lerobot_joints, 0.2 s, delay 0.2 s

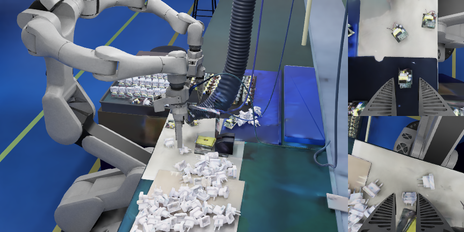R joints -2 -29 -95 -76 -24 57 69, 513 -88 57, 4 -1 -100, -29 96 -2, 53. L joints 0 66 99 -99 -11 33 -70, 504 308 54, -1 -10 -100, -100 -2 1, 58. Camera 820 -1704 1066, -17 86 -48, 98 20 0
{"right_j1.pos": -1.5, "right_j2.pos": -28.8, "right_j3.pos": -95.3, "right_j4.pos": -75.8, "right_j5.pos": -24.1, "right_j6.pos": 57.3, "right_j7.pos": 68.9, "right_grip.pos": 44, "left_j1.pos": 0.5, "left_j2.pos": 65.6, "left_j3.pos": 98.9, "left_j4.pos": -99.1, "left_j5.pos": -11.0, "left_j6.pos": 32.8, "left_j7.pos": -70.2, "left_grip.pos": 49}

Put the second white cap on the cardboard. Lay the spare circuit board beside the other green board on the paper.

{"right_j1.pos": 1.2, "right_j2.pos": -23.5, "right_j3.pos": -98.9, "right_j4.pos": -66.6, "right_j5.pos": -23.2, "right_j6.pos": 61.6, "right_j7.pos": 63.7, "right_grip.pos": 46, "left_j1.pos": -0.5, "left_j2.pos": 64.5, "left_j3.pos": 99.7, "left_j4.pos": -98.7, "left_j5.pos": -10.6, "left_j6.pos": 33.8, "left_j7.pos": -69.9, "left_grip.pos": 50}
